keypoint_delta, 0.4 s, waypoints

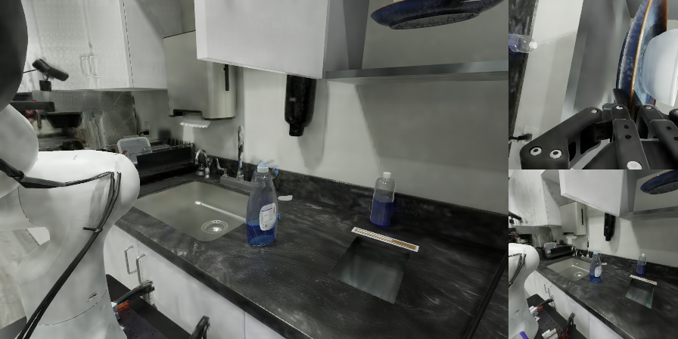R 324 -159 460, 25 38 89, 9 -93 37, 9. Camera 558, 0 27 96, 100 -1 0

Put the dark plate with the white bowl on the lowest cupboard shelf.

R534518596513496497513514490
